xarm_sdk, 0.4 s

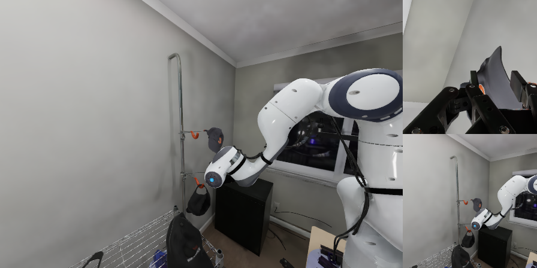R 597 -81 345, 50 -86 -10, 79 50 -35, 45. Camera 139 564 633, 70 -70 -16, -71 -71 0
arm.set_servo_cartesian([596.6, -81.3, 344.8, -106.2, 68.4, -165.2])
arm.set_gripper_position(433)

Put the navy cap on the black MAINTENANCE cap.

arm.set_servo_cartesian([609.2, -74.4, 359.4, -97.9, 69.0, -156.6])
